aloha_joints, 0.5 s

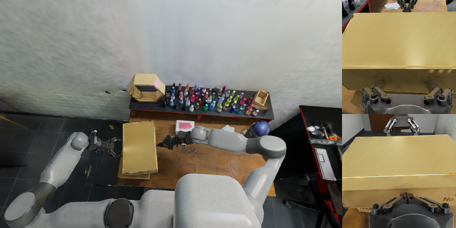R joints 22 53 -83 103 63 -9 -26, 362 143 207, -12 80 -59, 99 15 1, 0. L joints 156 -4 -103 -97 -39 -7 63, 330 354 201, 12 -68 -72, -98 -18 1, 89. Camera 66 54 1296, 44 1 -90, 6 -100 2
[2.728, -0.075, -1.792, -1.691, -0.680, -0.127, 1.101, 1.00, 0.391, 0.923, -1.440, 1.789, 1.095, -0.157, -0.448, 0.00]

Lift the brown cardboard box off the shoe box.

[2.744, -0.027, -1.772, -2.028, -0.673, 0.091, 0.863, 1.00, 0.444, 0.538, -1.522, 1.984, 0.963, -0.067, -0.568, 0.00]
